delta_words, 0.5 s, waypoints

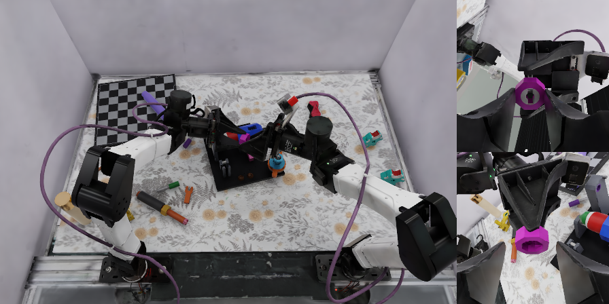R 39 721 466, -89 10 44, 42 53 73, 61. L 17 728 482, 98 17 -3, 17 -85 51, 36. Camera 963, -2 86 51, 100 2 0

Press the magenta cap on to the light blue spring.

R left 13 away 10 tipaway 1 close 1 L right 0 tipaway 0 close 13
